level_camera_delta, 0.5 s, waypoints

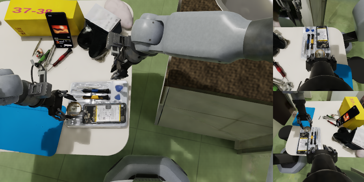R -124 754 311, -47 88 -1, -1 1 100, 29. L -279 818 197, 38 93 0, 0 0 -100, 68. Camera 850, -4 95 31, 100 4 0

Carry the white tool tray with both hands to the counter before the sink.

R498503500500500500499 L498474496500500500478
